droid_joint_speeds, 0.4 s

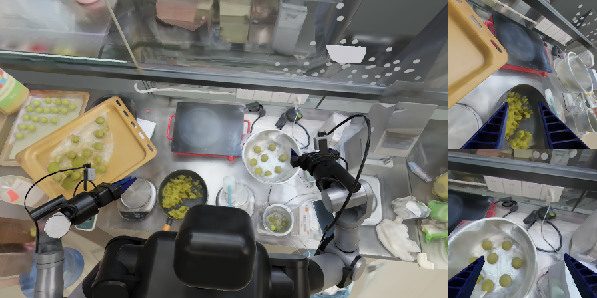R joints -18 -48 -28 -131 -60 91 -82, 439 -321 309, 77 22 -60, 27 -96 0, 103. L joints 40 42 47 -131 113 60 97, 274 320 254, 72 -53 -45, -15 -75 65, 40. Camera 73 -32 1195, 35 2 -94, 9 -100 2

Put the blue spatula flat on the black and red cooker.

[0.00, 0.00, 0.00, 0.00, 0.00, 0.00, 0.00, 0.00, -0.90, -0.22, -0.89, 0.24, -0.44, 0.31, -0.90, 0.61]
